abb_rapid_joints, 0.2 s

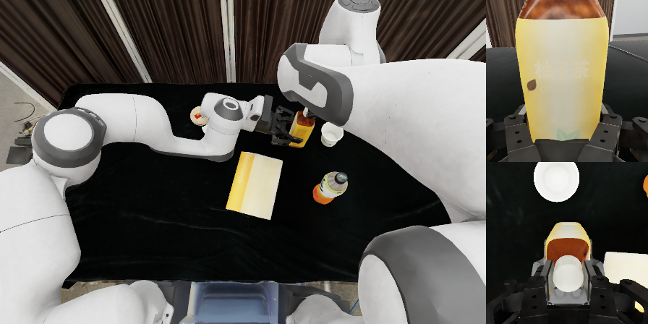R joints 20 10 -15 -121 3 130 54, 565 -191 213, 1 0 -100, -100 9 -1, 29. L joints 27 78 -60 -100 -34 150 82, 566 -185 71, -9 -96 -26, -100 9 0, 54. Camera 140 -30 850, 36 3 -93, 8 -100 0
T_ROB_R: MoveAbsJ [20.2,9.8,-14.8,-120.8,3.0,130.4,54.2], vmax, fine, tool0;
T_ROB_R: g_MoveTo 28.9;
T_ROB_L: MoveAbsJ [26.8,78.1,-60.1,-100.1,-33.8,150.4,82.2], vmax, fine, tool0;
T_ROB_L: g_MoveTo 54.4;

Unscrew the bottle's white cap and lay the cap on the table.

T_ROB_R: MoveAbsJ [20.2,9.9,-14.8,-120.6,3.2,130.1,54.0], vmax, fine, tool0;
T_ROB_R: g_MoveTo 0.0;
T_ROB_L: MoveAbsJ [26.8,78.1,-60.1,-100.1,-33.8,150.4,82.1], vmax, fine, tool0;
T_ROB_L: g_MoveTo 14.7;
